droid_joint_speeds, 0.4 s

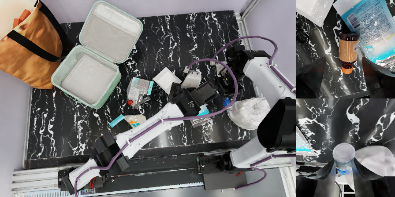R joints -6 112 79 -67 3 -19, 279 -354 59, -17 -3 -98, 24 -97 -1, 28. L joints -63 138 128 -60 -18 -41, 275 -146 83, 43 -14 -89, -31 -95 0, 67. Camera 146 3 768, 22 -2 -97, -9 -100 0

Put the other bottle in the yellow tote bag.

[0.00, 0.00, 0.00, 0.00, 0.00, 0.00, 1.00, -0.01, 0.07, 0.10, -0.03, 0.02, 0.00, 0.22]
